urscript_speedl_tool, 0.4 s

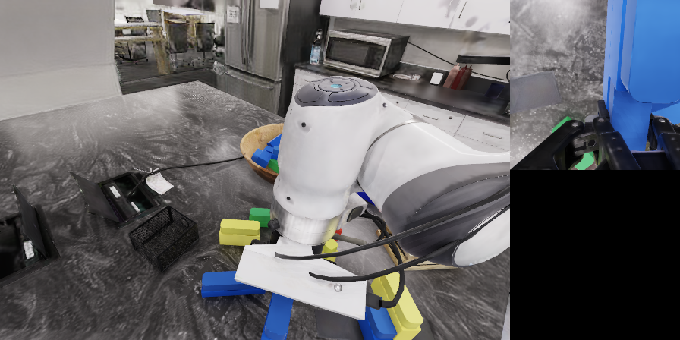R 71 411 226, -1 100 0, -96 -1 29, 32. Camera 496, 3 58 81, 100 -5 0

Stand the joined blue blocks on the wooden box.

speedl(in_tool([-0.036, -0.056, -0.130, -0.01, -0.01, -0.70]), a=5)
rq_move(255)
